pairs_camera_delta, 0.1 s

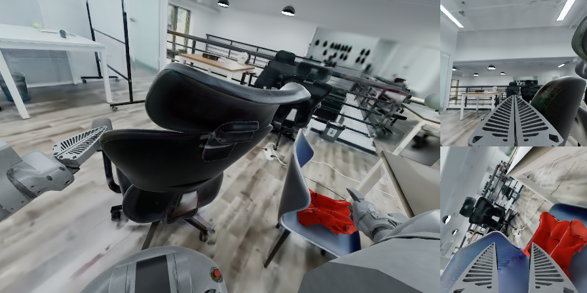R 542 217 737, 29 -16 94, 15 98 12, 68. L -297 -37 452, 46 -61 64, 88 38 -27, 0. Base. Head -22 35. Camera 1174, 19 -83 -53

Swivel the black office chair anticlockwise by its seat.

R: position x=+0 y=-8 z=-3 rotation rx=+0.9 ry=-0.4 rz=-1.6 grip=-7 | L: position x=+10 y=+1 z=+1 rotation rx=-0.1 ry=+0.8 rz=+0.4 | base forward=+0 left=+0 turn_left=+0.0 | head pan=+0.0 tilt=-0.1
